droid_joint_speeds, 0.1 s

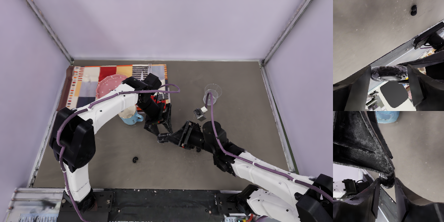R joints 38 73 26 22 -17 59, 228 -24 132, 48 77 -42, 11 -53 -84, 25. L joints -33 118 94 -61 35 -30, 259 5 119, -26 -52 -81, -1 -84 54, 62. Camera 12 -10 801, 45 1 -89, 1 -100 0

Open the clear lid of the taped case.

[0.00, 0.00, 0.00, 0.01, -0.01, -0.01, 0.89, 0.00, 0.00, -0.01, 0.01, 0.00, 0.00, 0.55]
